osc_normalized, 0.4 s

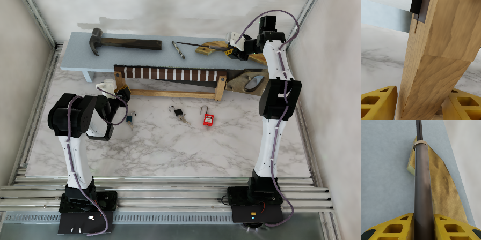R 574 -247 164, 44 67 -60, 88 -21 42, 15. L 467 209 63, 95 -27 -14, -22 -93 28, 38. Camera -178 8 958, 47 -5 -88, -4 -100 3

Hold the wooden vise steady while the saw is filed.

[-0.008, -0.147, -0.046, -0.062, -0.027, 0.015, 1.00, 0.000, 0.000, 0.000, 0.000, 0.000, 0.000, 0.27]
